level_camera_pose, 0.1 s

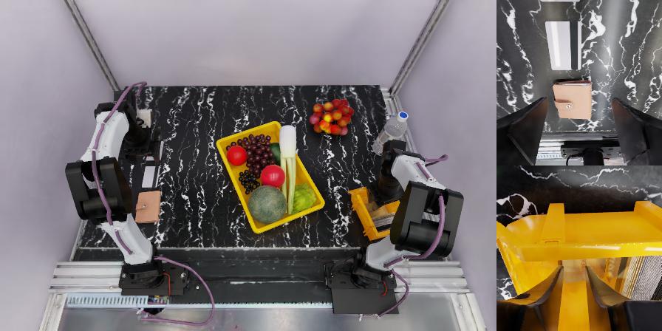R 401 920 390, 27 96 -3, 26 -10 -96, 22. L -341 840 512, 2 98 18, 100 -2 1, 71. Camera 963, -1 86 50, 100 1 0
R600730347527596497526490404022 L415710378502598518600498501071

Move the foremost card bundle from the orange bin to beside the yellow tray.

R601733345527596495526487404022 L417706378501598518600498500072
